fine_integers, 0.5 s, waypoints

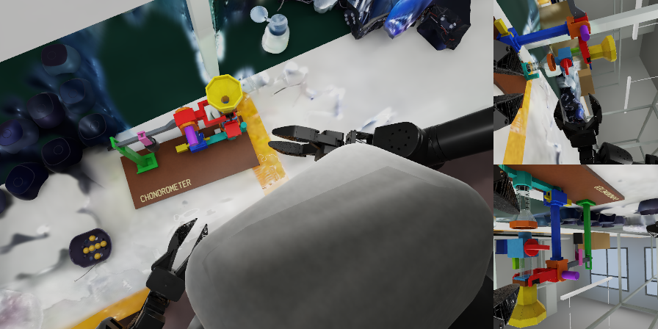R 324 -86 154, 49 87 3, 1 -4 100, 84. L 192 131 121, 66 -75 0, -74 -64 -22, 21. Camera 145 34 873, 19 -7 -98, -34 -94 0
32410,-8607,15387,5317,19082,19755,8390,19228,13138,12057,16774,-10060,18614,2138

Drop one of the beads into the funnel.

32291,-8839,14059,5278,18462,20135,8352,19215,13132,12052,16783,-10060,18591,2136
